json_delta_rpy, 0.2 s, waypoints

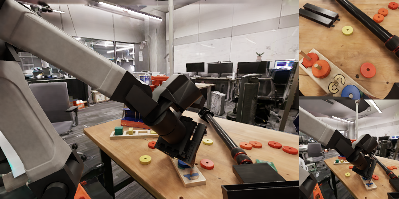R 284 -90 27, 73 9 -68, 11 -99 -2, 58. Camera -11 -314 276, 63 75 -21, 76 -64 -3

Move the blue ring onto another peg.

{"arm": {"position": {"x": 0.4, "y": -5.1, "z": 1.2}, "rotation": {"roll": -1.1, "pitch": 0.2, "yaw": -1.6}}}
